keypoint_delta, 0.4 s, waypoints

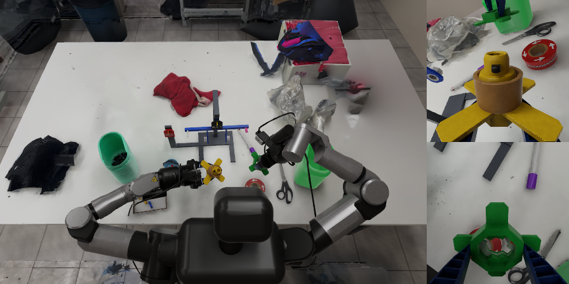R 196 988 478, -26 94 22, 81 9 58, 62. L -19 1033 461, 89 34 30, 15 41 -90, 44. Camera 1157, -1 86 51, 100 1 0

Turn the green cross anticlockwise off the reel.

R514505503515503507492501484 L500500500497490522504510479
